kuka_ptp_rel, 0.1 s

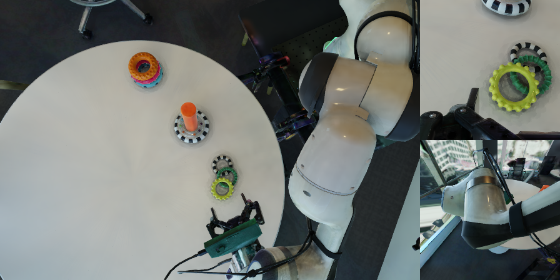R joints 31 50 13 -82 -42 84 -37, 512 233 65, -8 -81 -58, -99 -2 15, 88. Camera 568 238 1066, -8 -18 -98, -91 41 0

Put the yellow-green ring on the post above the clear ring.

PTP_REL {A1 0.01, A2 0.04, A3 0.00, A4 0.03, A5 0.02, A6 -0.05, A7 -0.05}
